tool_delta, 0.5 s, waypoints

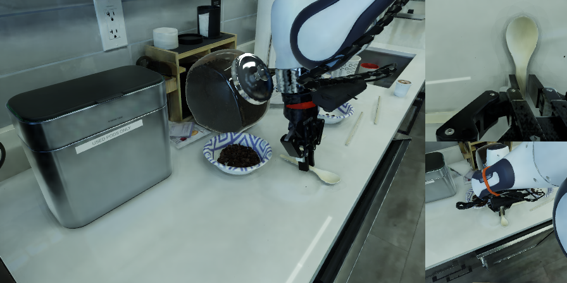R 210 388 512, 19 96 -20, -72 0 -69, 19. Camera 405, 0 54 84, 100 0 0

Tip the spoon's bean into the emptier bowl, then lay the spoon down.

R508499476500500500511
